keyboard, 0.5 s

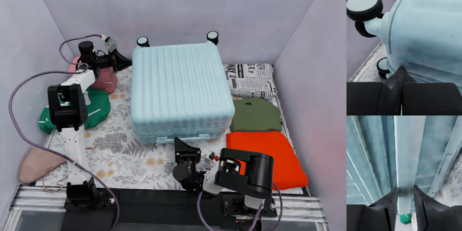R 31 765 329, -2 15 99, 5 99 -14, 26. L -194 677 699, 92 8 38, 38 0 -92, 0. Camera 847, 1 86 51, 100 -1 0

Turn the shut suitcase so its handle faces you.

R> a2 q1 x26 L> w1
